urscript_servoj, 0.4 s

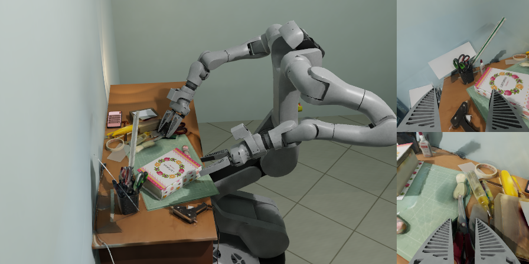R joints -105 -61 6 -123 46 -47 17, 480 -244 24, 54 40 -74, 60 -80 0, 49. L joints 161 23 -14 -168 -7 27 12, 355 247 197, 92 -3 -39, -14 -95 -28, 119. Camera 510 1569 1261, -9 -82 -56, -99 10 0
servoj([-1.8390, -1.0659, 0.1039, -2.1426, 0.7985, -0.8243, 0.2941]) # right
rq_move(150) # right
servoj([2.8101, 0.4077, -0.2357, -2.9343, -0.1301, 0.4761, 0.2098]) # left
rq_move(2) # left

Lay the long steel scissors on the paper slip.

servoj([-1.8365, -1.0642, 0.0962, -2.1415, 0.7959, -0.8287, 0.2913]) # right
rq_move(255) # right
